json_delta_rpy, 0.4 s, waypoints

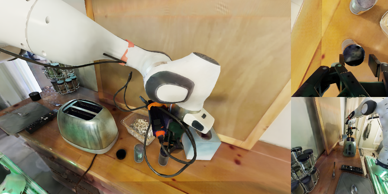R 389 -531 120, -6 11 -99, 86 51 0, 46. Camera 86 -565 546, 75 34 -57, 45 -89 5

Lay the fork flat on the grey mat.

{"arm": {"position": {"x": 13.1, "y": 154.0, "z": 80.0}, "rotation": {"roll": 0.5, "pitch": 2.3, "yaw": -2.9}, "grip": 0.29}}
